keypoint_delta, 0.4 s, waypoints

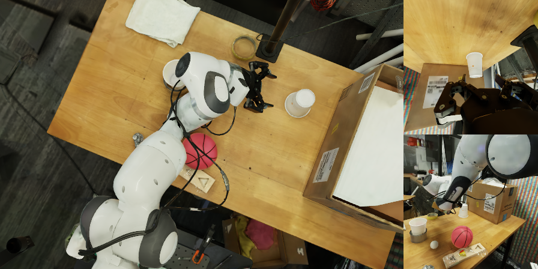R 218 1231 292, 78 62 -7, 13 -5 99, 82. Camera 1361, 0 99 13, 100 0 0

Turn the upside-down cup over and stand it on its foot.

R528523498524449482529459491
